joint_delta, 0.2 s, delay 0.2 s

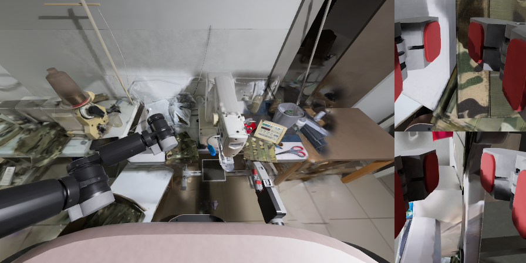R joints -136 104 -111 82 9 44 -122, 415 -329 37, 99 3 -14, -14 0 -99, 47. L joints -129 -114 148 -48 1 88 -89, 548 220 31, 33 19 -93, 49 -87 0, 32. Torso joints 49. Base. Camera 81 -1 749, 64 0 -77, 0 -100 0

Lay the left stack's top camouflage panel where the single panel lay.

R500500500500500500500501 L498498499508499493500499 B500500500
